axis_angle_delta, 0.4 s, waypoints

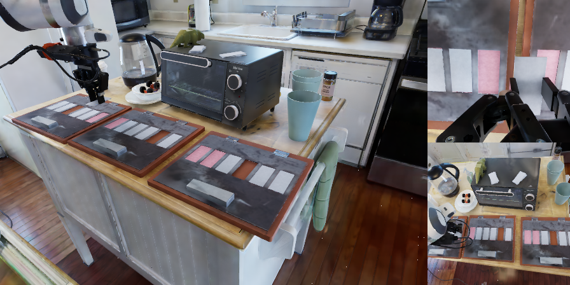R 472 186 94, -2 -2 -100, -4 100 -2, 33. Camera 1 -567 410, 71 47 -52, 54 -84 -3

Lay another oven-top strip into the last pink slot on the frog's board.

position: 0.6 3.5 -3.5; rotation: 0.77 -0.64 0.09 1.1; gripper: 0.0
